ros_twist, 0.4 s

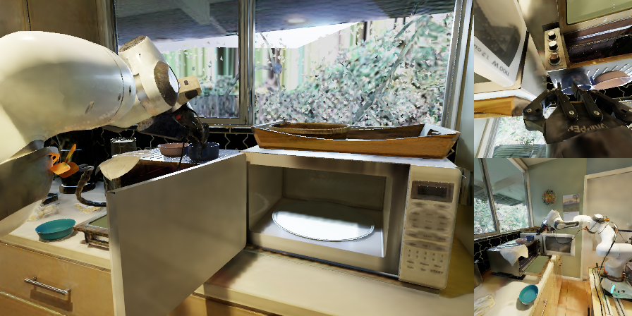R 733 -90 319, 68 0 -73, 8 99 8, 33. Camera 27 -604 434, 86 47 -18, 48 -88 -1

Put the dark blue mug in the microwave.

twist: {linear: {x: 0.041, y: 0.000, z: 0.007}, angular: {x: 0.00, y: -0.04, z: 0.09}}
gripper: {position: 0.033}
